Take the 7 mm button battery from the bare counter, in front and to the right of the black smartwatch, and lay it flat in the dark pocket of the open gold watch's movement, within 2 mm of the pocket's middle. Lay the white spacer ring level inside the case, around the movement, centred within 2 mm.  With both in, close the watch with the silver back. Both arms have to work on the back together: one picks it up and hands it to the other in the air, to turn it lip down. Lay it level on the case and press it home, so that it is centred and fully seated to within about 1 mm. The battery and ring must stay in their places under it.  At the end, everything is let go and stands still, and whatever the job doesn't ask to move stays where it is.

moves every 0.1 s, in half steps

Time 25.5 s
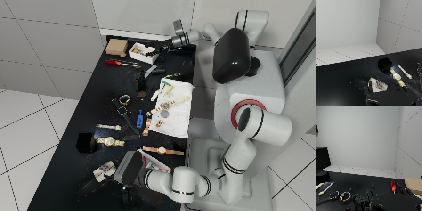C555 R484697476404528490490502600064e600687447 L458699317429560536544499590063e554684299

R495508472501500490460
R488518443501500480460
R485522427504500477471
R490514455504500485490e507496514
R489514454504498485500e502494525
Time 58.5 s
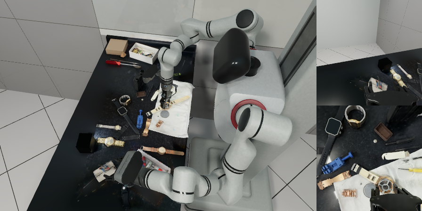C555 R511738416501600500553500585042e539659460 L458699317429560536544499590063e554684299

R503510503
R502508501
R502506501
R502504501
R502504501
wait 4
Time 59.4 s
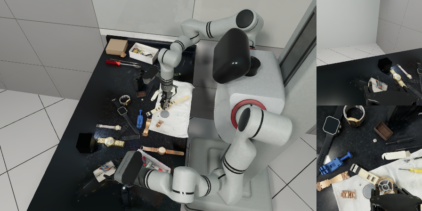C555 R512739416501600500553500585042e539659460 L458699317429560536544499590063e554684299

R500500503
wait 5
R499500504
R499500504
hold
hold
hold
hold
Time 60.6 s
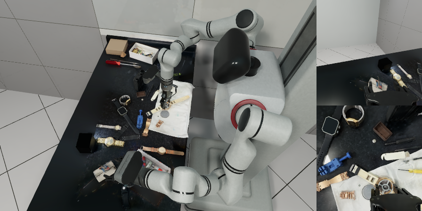C555 R512739417501600500553500585042e539659460 L458699317429560536544499590063e553684299

R500500500500500500514 L511506527494504492493
R500500500500500500508 L522514555487508484493
L524512567484512484500
R500496500 L524512562484512484500
R500492500 L524512565484512484500e460484498
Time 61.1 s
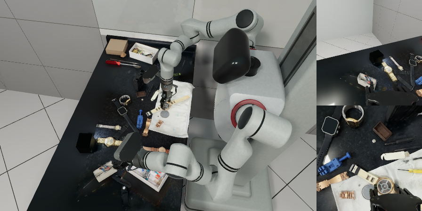C555 R512739417501600500553500585051e539659460 L464703330441573534550501586057e546682301

R498488499 L524512565486510486500e457482498
R498476499500498503506 L525512560484510484500
R500464500500496503506 L527512562484512484500
R499462502500494503500 L525512563486512486500
R499472504500486506500 L528516563487510484500
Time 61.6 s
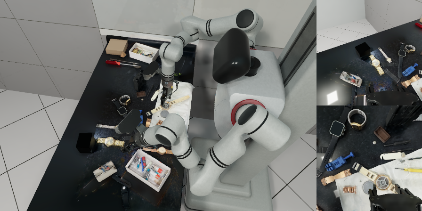C555 R512732417499600500549501587056e538656462 L471707346455585528558504581057e534678306

R499482507501480508500 L530518564487510484500e453472518
R501486508499478510500 L530518564486510486500e456470515
R501490508499478510500 L531518557486510488500
R501494508499478510500 L532518558487510487500
R501494508499478510500 L535522558489510485500e469476534
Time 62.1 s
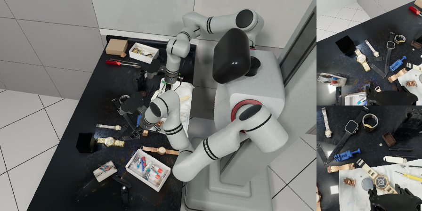C555 R512729418491600498529505595056e541655467 L479713362470593521564504576057e525673314

R501494508499478510500 L535522558489508488500e473476527
R501496508499476510500 L536522554491508489500
R501496508501478508500 L536520554492508491500
R499496507501480508500 L537524552492508491500
R500496506499478510500e522506521 L540526552491508489500e481476531
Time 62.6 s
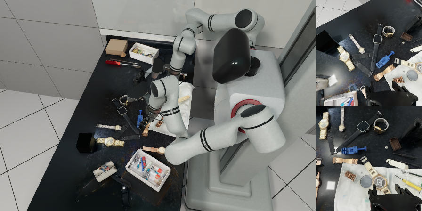C555 R512728420483598495508507599056e544654472 L489719375481597514569503572057e521669324

R502498507499478510500e525506521 L539526551492506491500e477472528
R500498506498478509500 L535524548492508491500
R499496507499476510500 L539528551492506491500
R501496508499480510500 L542526553494506492500
R502498507499480510500 L541526550494506492500e492474540
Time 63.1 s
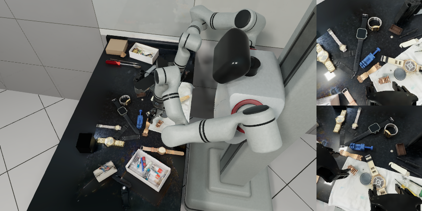C555 R512727421477597490488507599056e550654478 L498726387489599508572502569057e520665334

R501498508499478510500 L541528550492506491500e488468542
R502498507499478507500 L537524546492508491500
R501498508501478508500 L541524550494506492500
R502498507499478510500 L544526553494506492500
R502498507498480509500 L543526552494508492500e509464557
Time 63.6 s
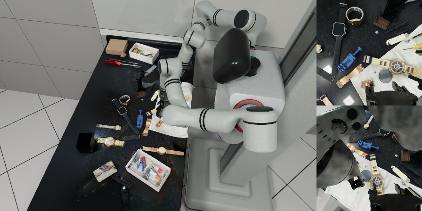C555 R513726422471594483464506593056e558651485 L510734400499600501576501565057e521659347

R504498508499474510500 L524514531497504495500e496466530
R505496509500468513500 L502500510
R504496511498468514500e556490529 L496498499
R503496513497468513500e556488526
R505496509497470513500 Le487482497
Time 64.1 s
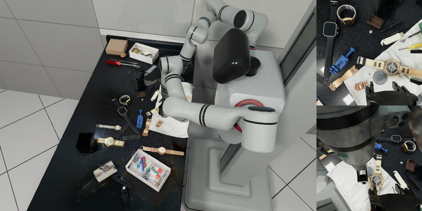C555 R513725424466590472436500577056e569647491 L512735402500600500577500564057e520655351

R503496513498470512500 Le484478497
R504496511498468512500 L494498500
R504496511500470513500
R507498511498470512500
R505496509497470513500
